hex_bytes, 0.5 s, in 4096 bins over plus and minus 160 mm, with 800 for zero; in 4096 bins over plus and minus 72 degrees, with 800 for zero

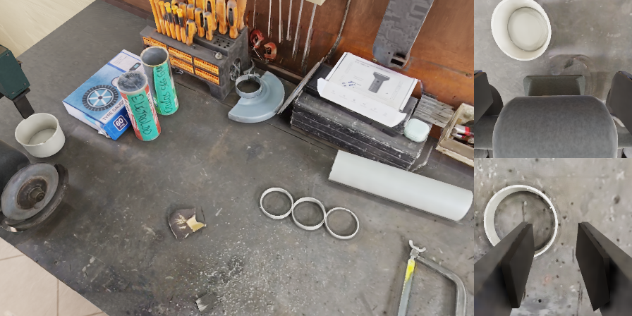R 136 748 89, 13 97 21, 84 1 -54, 29. L -462 597 538, -2 100 -1, 84 1 -54, 80. Camera 813, 0 83 56, 100 0 0

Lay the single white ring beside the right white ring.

8228289DF800800800A42800800800800800800000
